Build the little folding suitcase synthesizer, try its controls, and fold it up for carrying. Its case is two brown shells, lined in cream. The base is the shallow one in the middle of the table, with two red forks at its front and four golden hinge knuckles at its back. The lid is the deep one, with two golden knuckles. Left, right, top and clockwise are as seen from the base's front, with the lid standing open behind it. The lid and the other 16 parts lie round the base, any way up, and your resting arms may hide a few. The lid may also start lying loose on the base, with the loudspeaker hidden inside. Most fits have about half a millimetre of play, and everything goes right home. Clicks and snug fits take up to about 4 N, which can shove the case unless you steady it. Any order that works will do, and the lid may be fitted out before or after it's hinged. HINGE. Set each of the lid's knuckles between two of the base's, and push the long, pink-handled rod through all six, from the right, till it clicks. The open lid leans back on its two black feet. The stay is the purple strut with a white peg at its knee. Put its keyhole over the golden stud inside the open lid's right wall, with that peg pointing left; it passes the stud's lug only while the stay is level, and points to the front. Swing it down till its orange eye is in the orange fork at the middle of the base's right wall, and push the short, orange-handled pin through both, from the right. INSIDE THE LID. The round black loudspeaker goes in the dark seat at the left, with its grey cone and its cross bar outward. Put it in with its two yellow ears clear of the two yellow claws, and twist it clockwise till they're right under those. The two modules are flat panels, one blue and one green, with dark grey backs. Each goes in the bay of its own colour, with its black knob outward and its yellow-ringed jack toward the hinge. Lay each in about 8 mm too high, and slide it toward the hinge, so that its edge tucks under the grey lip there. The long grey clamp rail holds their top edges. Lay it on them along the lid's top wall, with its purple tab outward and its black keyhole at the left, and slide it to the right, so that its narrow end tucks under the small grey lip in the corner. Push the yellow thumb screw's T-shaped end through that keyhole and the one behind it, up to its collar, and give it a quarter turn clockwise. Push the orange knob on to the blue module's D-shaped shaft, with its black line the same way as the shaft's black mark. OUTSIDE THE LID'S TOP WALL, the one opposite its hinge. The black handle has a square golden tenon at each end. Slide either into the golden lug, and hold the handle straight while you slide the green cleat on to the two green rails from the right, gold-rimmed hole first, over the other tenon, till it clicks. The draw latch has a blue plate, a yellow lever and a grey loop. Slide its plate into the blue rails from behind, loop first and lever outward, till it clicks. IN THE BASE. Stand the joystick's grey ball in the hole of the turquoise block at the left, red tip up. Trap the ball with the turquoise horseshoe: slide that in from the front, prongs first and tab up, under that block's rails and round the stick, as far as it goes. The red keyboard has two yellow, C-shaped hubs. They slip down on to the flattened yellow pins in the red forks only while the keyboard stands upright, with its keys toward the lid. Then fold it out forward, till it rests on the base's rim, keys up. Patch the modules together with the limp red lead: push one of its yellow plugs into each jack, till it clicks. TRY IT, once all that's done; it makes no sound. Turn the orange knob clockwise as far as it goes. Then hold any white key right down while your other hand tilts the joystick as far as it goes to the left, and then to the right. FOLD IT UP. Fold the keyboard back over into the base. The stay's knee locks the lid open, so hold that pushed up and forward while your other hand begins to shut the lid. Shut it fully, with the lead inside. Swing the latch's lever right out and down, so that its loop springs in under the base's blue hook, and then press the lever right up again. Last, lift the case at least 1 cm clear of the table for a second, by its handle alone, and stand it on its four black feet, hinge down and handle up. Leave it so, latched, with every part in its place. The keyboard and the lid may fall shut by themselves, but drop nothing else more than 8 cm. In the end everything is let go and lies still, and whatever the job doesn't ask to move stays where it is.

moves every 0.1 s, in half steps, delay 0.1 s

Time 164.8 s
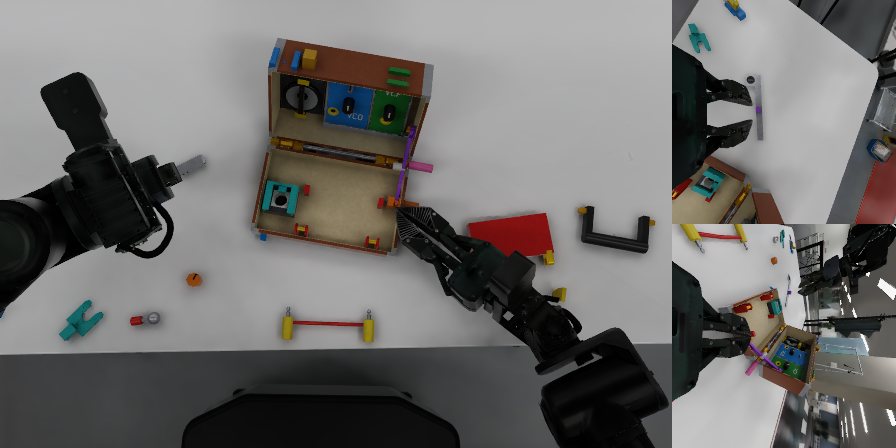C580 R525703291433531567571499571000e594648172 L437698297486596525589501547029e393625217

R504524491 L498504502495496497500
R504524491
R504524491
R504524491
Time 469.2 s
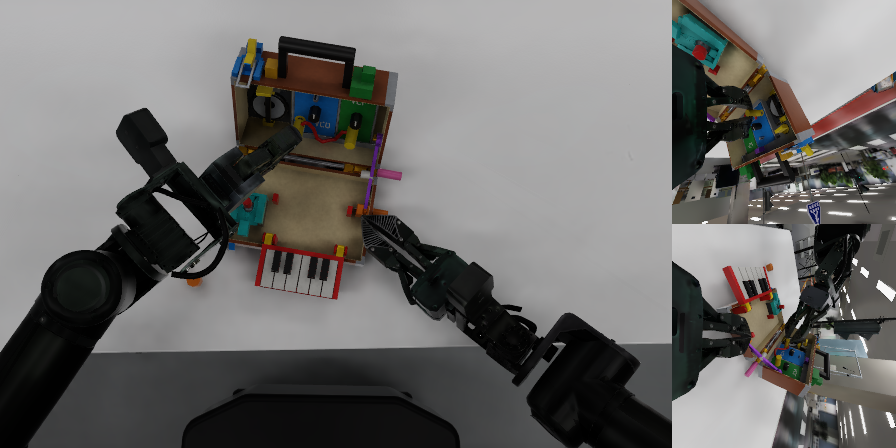C580 R513704288433531567570499571000e605635193 L489696315553558562554421528015e409647204

R508524491 L502502502
R510524490 L502502502
R510524490 L502502502
R508524489 L501502504
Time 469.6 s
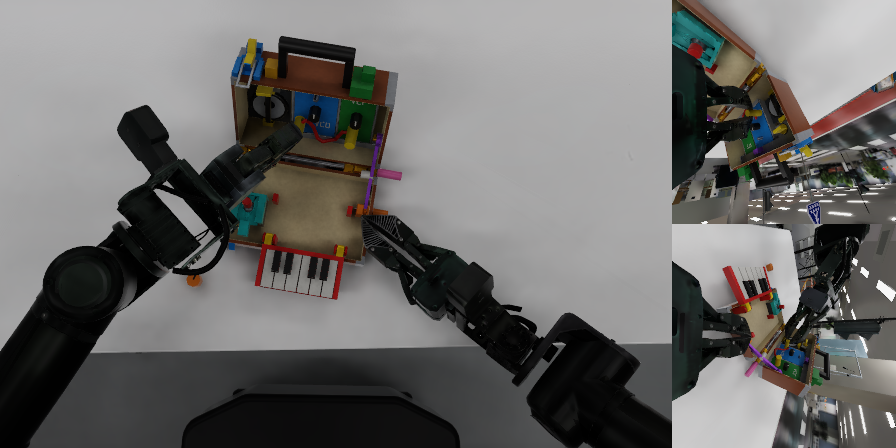C580 R513704288433531567570499571000e605635193 L489696316553558562554421528015e410647204

R508524489 L501502504
R510524492
R510524490
R508524489 L500500498
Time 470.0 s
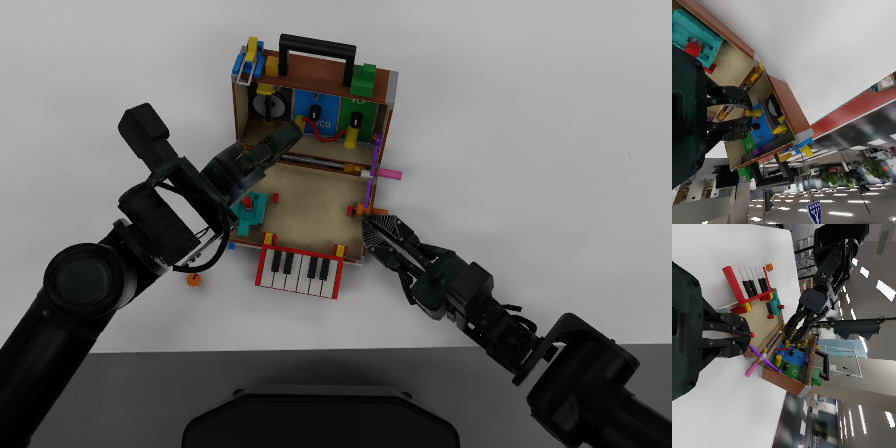C580 R513703288433530567571499571000e605635193 L489696316553558561554421528015e410647205

R508524489
R508524489 L500500498
R508524489
R508524489
R508524489
R510524490
R508524489 L500500500
R508524489 L500502502
R508524489 L502502502
R508524489 L500500500
R510524490
R510524490
R508524489
R508524489
R510524490
R510524490
R508524489
R508524489
R510524490
R510524490
R508524489
R508524489 L500500500500500500514
R508524489 L500500500500500500508
R510524490 L500500500500500500505
R508524489
R508524489
